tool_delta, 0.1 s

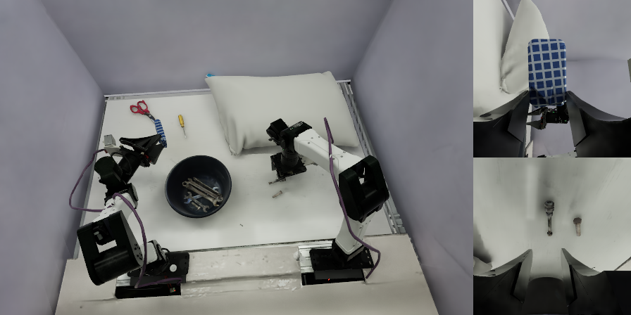R 147 896 411, 9 100 2, 26 -1 -97, 41. L -271 764 468, 38 5 93, 5 -100 4, 51. Camera 969, -1 88 47, 100 1 0

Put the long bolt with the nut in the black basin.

R500500500500500500501 L500500500500500500460
